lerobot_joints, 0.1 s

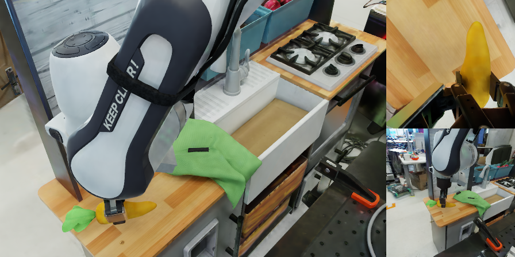R joints 8 49 7 -108 -12 157 -35, 582 163 79, 0 0 -100, -86 51 0, 31. Camera 197 341 664, 53 -50 -69, -68 -73 0
{"j1.pos": 8.1, "j2.pos": 49.1, "j3.pos": 6.8, "j4.pos": -108.1, "j5.pos": -12.4, "j6.pos": 156.7, "j7.pos": -34.5, "grip.pos": 37}

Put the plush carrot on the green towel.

{"j1.pos": 7.8, "j2.pos": 49.2, "j3.pos": 7.0, "j4.pos": -108.1, "j5.pos": -12.3, "j6.pos": 156.7, "j7.pos": -34.6, "grip.pos": 0}
